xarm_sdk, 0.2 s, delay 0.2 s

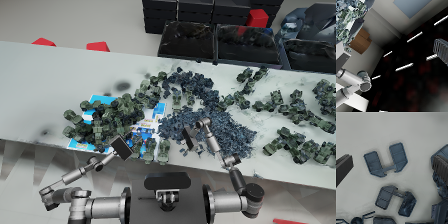R 433 -145 84, -8 24 -97, 95 32 0, 75. L 461 183 274, 69 -72 3, 46 48 75, 88. Camera -105 9 1384, 55 -3 -83, -4 -100 1
right.set_servo_cartesian([433.2, -145.2, 83.8, 179.8, -14.8, 108.8])
right.set_gripper_position(695)
left.set_servo_cartesian([460.9, 183.2, 274.3, 87.3, 41.4, 41.9])
left.set_gripper_position(816)

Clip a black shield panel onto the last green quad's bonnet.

right.set_servo_cartesian([432.8, -158.7, 36.5, 179.7, -14.7, 124.5])
right.set_gripper_position(706)
left.set_servo_cartesian([458.8, 180.8, 274.0, 87.5, 41.4, 41.8])
left.set_gripper_position(813)
